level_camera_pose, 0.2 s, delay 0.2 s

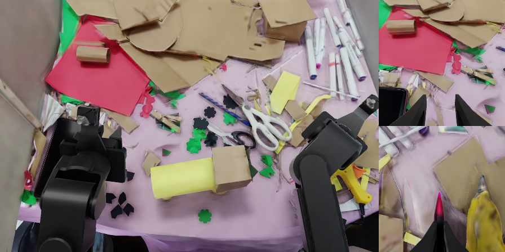R 331 624 238, 45 80 39, 68 -2 -73, 7. L -126 539 209, 11 56 82, 99 0 -13, 30. Camera 657, 3 92 38, 100 -3 0
R583656310545580539568498427007 L468635302511556582599500487030

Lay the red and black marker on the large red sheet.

R574639317520582554571526434005 L474630305524556579597477487032
